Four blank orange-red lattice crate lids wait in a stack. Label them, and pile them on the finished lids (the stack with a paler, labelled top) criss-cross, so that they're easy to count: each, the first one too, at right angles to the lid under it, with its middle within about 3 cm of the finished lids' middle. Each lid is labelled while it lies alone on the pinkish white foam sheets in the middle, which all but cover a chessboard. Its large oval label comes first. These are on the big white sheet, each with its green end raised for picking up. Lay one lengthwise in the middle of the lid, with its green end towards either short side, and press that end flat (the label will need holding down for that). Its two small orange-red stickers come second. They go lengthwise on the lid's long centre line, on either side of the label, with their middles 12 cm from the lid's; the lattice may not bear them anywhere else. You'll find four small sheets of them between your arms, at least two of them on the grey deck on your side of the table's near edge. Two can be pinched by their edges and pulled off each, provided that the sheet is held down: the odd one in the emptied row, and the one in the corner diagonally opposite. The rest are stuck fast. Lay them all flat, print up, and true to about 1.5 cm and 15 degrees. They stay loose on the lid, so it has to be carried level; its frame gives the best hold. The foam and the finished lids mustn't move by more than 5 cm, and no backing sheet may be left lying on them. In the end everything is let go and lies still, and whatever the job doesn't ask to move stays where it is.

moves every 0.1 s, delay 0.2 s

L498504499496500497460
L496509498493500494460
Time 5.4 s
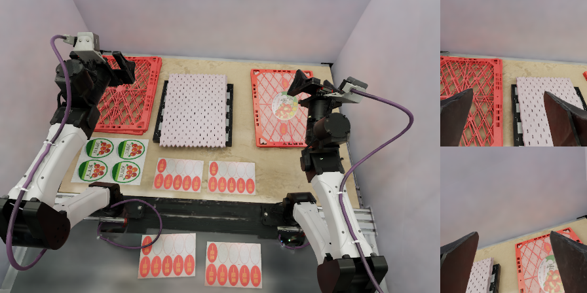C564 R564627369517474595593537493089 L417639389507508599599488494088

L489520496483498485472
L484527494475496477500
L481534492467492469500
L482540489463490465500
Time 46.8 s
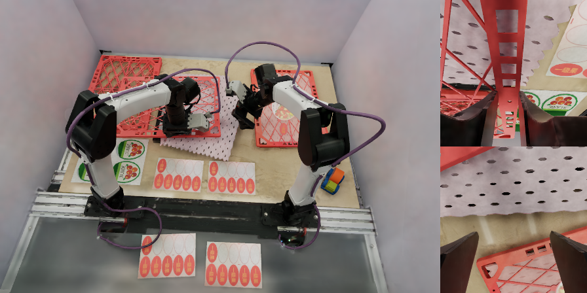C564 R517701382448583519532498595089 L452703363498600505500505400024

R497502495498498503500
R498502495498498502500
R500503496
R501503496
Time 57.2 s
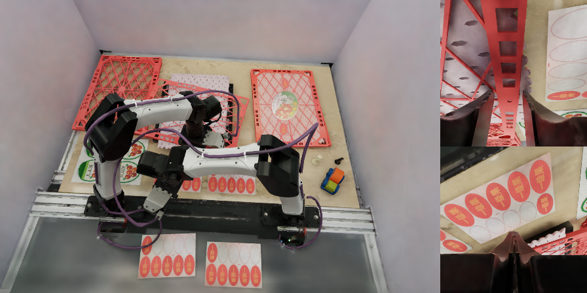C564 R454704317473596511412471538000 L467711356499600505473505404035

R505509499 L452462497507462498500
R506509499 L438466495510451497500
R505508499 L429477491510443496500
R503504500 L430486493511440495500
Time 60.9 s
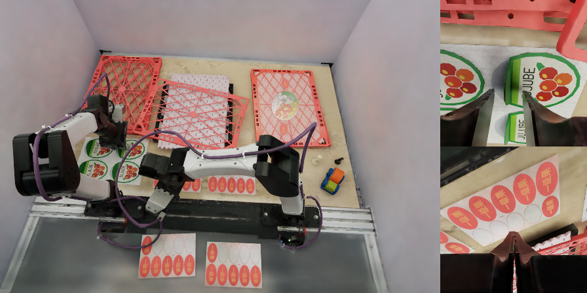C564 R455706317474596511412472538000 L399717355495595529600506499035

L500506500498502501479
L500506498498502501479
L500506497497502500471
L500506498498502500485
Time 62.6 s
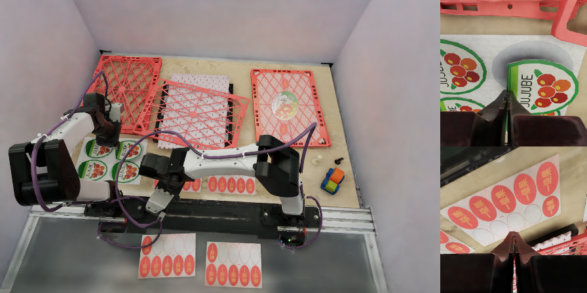C564 R455706317474596511412472538000 L398708353495595530600507496001

L543480524498503500500
L562484541499504500500
L566486548499501500500
L565485553501499500500
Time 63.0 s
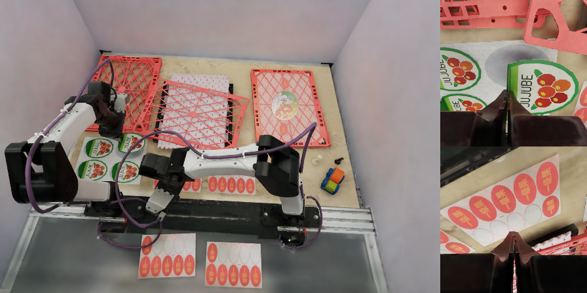C564 R455706317474596511412472538000 L413703361499596528599506484001

L565483556502498500500
L565483555503498500500
L566484554502498500500
L564485551501499501500
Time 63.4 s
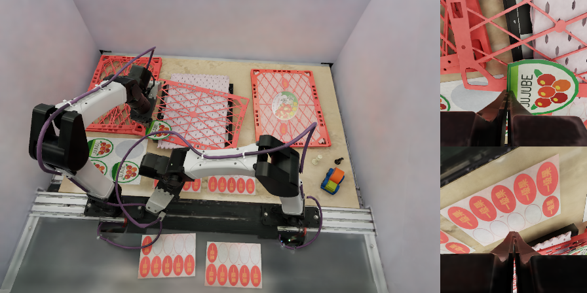C564 R455706317474596511412472538000 L437701378501596529597506477001

L563486549501500501500
L543498534
L524510519499497502500
L504512504498496502500
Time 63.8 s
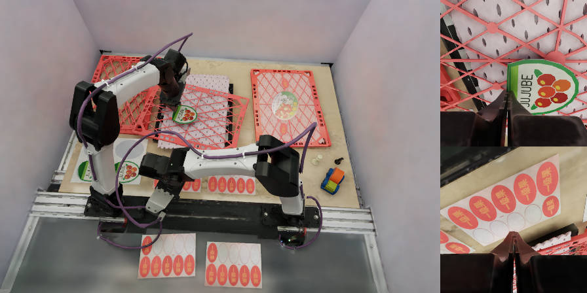C564 R455706317474596511412472538000 L459702393504595530596505472001

L497507503500495502500
L497497505502496501500
L497493505503496500500
L497494504503496500500
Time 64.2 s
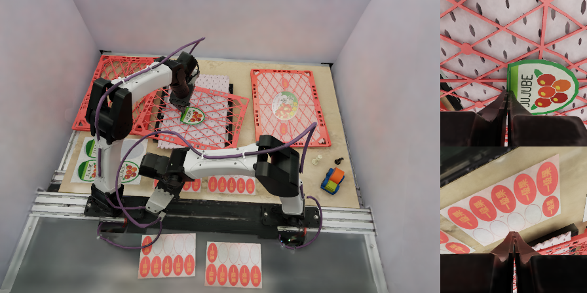C564 R455706317474596511412472538000 L460706393502596527596506472001

L497494504503496500500
L497494503502496501500
L497493503502496501500
L497493503502497501500
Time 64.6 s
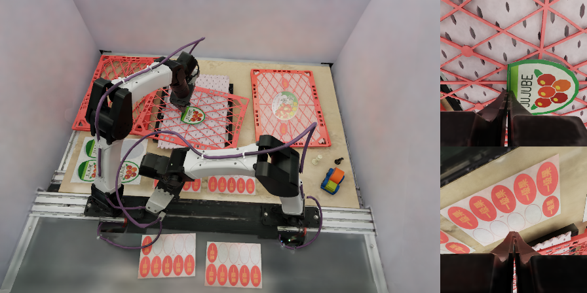C564 R455706317474596511412472538000 L460706393502596528596506473001

L498493502
L499493502
L499493501
L500493501
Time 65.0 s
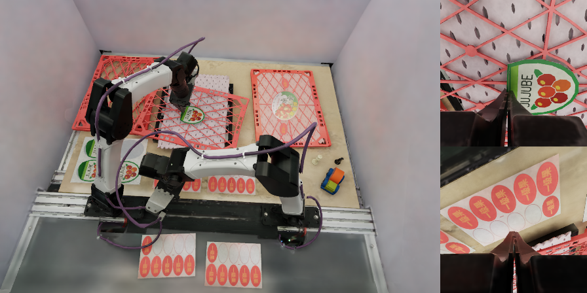C564 R455706317474596511412472538000 L459706393500596529597507475001

L500493501
L500493501
L501494502
L501495501
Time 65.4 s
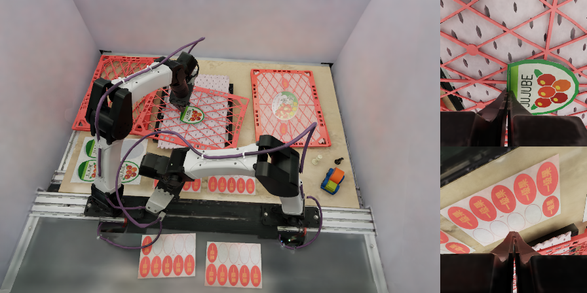C564 R455706317474596511412472538000 L459706393500596528597508475001

L500495501
L500496500
L500497500
hold
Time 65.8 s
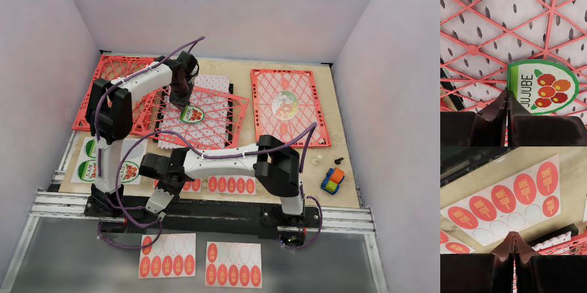C564 R455706317474596511412472538000 L459705393500596529597508475001

hold
hold
hold
hold
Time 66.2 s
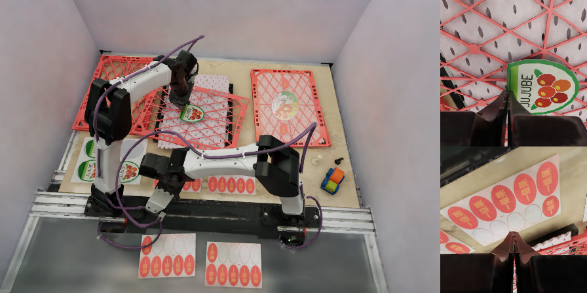C564 R455706317474596511412472538000 L459704394500595530597507475001

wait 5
L504500503
L508499507
L508500507
L507505505
L503515498496500501500
L502518496495500502500
L502518496495500502500
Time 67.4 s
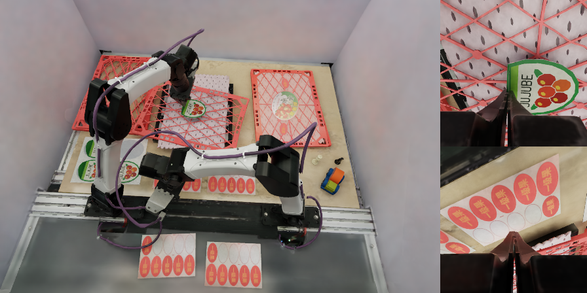C564 R455706317474596511412472538000 L461700396502594533597506476001

L502518496495500502500
L502518496495500502500
L502515496496500502500
L502508498
L501500500
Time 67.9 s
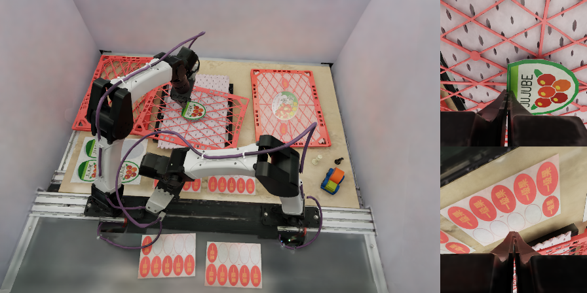C564 R455706317474596511412472538000 L460705396500596529597507476001

L502497501
L502497501
L502497500
L501498500
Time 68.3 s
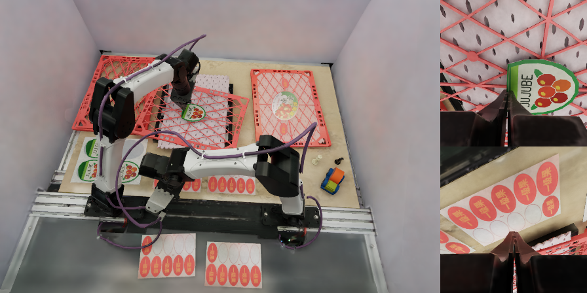C564 R455706317474596511412472538000 L460705396500596529597507476001

L500498500
L500498500
L500498500
hold
L500498501
L500501500
L500503501
L500504501501500499514
L500505501501500499505
L500504500500500500512
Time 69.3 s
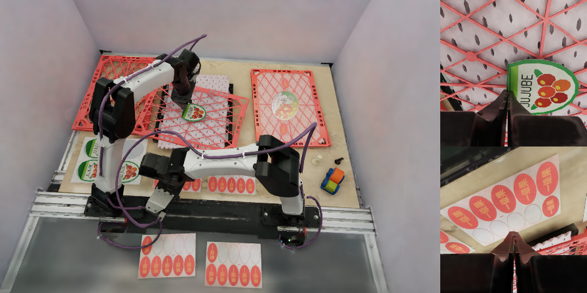C564 R455706317474596511412472538000 L461705395500596529597507476002

L499504499500500500506
L499500499500500500529
L499495499500500500521
L499483499500500500524
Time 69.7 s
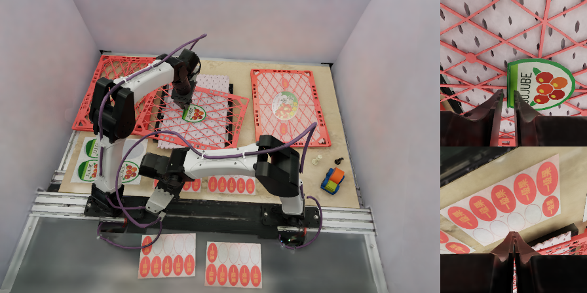C564 R455706317474596511412472538000 L461705396500596530597507476027

L499471499500500500511
L503467498499500501507
L506469496497499503500
L520487487491498511500
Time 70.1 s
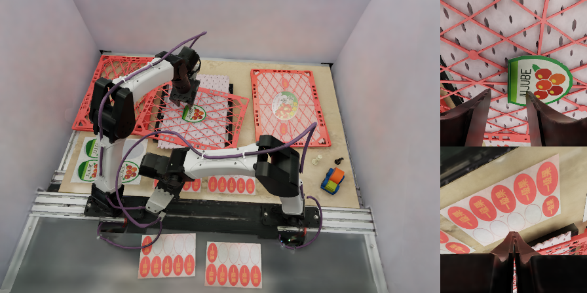C564 R455706317474596511412472538000 L462697397501595531597507476044

L531506480485497519500
L524524478483497519500
L505533474483497517500
L482523475486496514500
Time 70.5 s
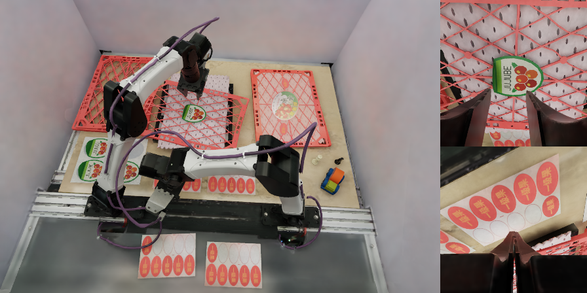C564 R455706317474596511412472538000 L476693398496595530596512475044

L477505490493495509500
L483499499498496505500
L488500500498497503500
L490502500498498503500
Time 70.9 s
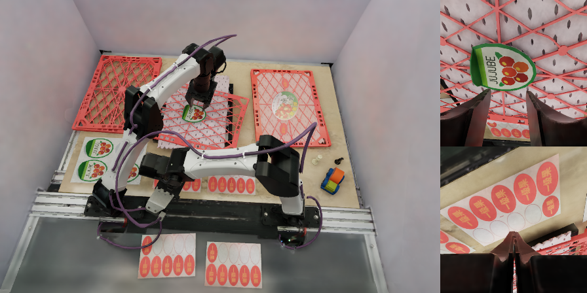C564 R455706317474596511412472538000 L474698392486597520595519475044

L491503500498498503500
L492503501499499503500
L494505501
L497505500
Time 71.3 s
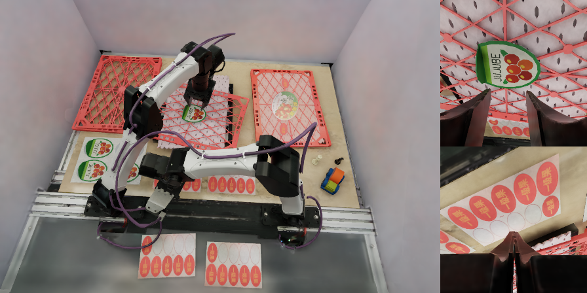C564 R455706317474596511412472538000 L472697392485597519595520476044

L499504499
L500503499
hold
hold
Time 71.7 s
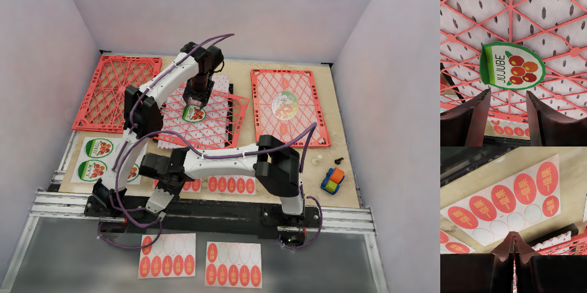C564 R455706317474596511412472538000 L471699392483597518595521476044

hold
L500509500499500500500
L500519501
L500526501
L501528502
L503520506502500499500
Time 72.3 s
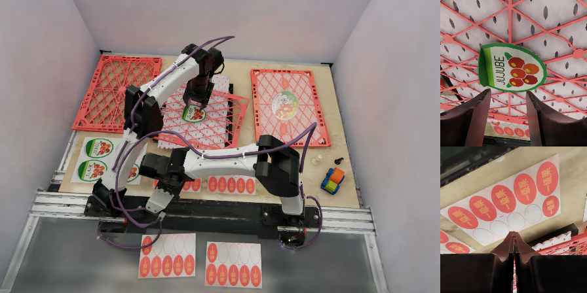C564 R455706317474596511412472538000 L470703391480597515594523475044

L505514508504500499500
L505511508504500499500
L505515508504500499500
L504516508504500499500
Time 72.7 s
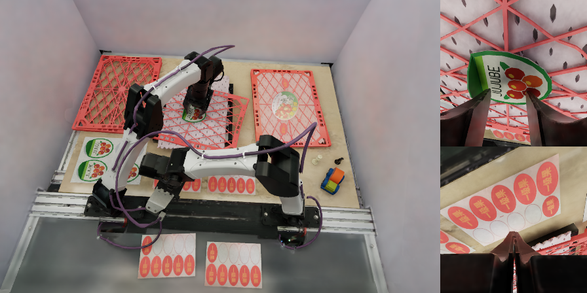C564 R455706317474596511412472538000 L470708390479597513594524475044

L504516509504500499500
L500516509504500499516
L497516510504500499516
L496517510503500496524
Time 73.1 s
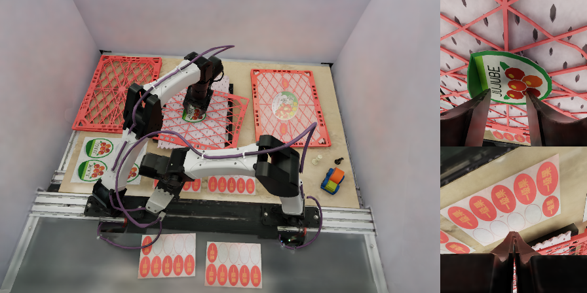C564 R455706317474596511412472538000 L469708390479597514594524475048

L498518510501500493514
L499520510500501490513
L503522509499501487500
L504522509500502486500
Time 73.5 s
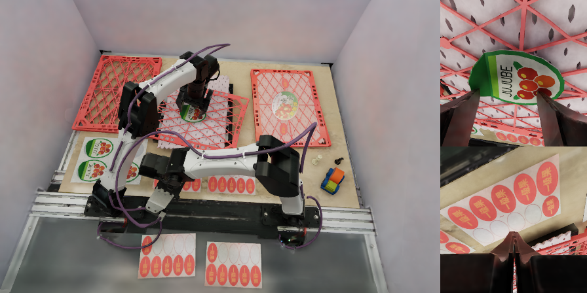C564 R455706317474596511412472538000 L466708391483597514595520476074

L505522509500502486500
L505520509500502487500
L505518509500502488500
L504516509501502491507
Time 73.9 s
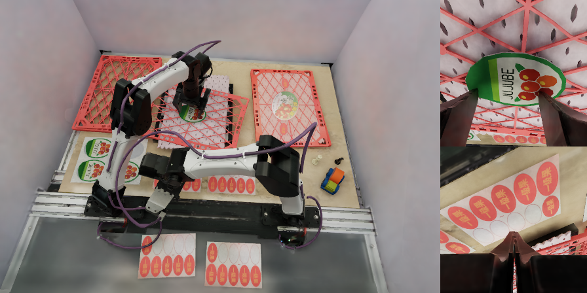C564 R455706317474596511412472538000 L466709391495599511597508476075

L503514509502502494507
L503511509502503496506
L501508509503502498500
L500498509503502501500
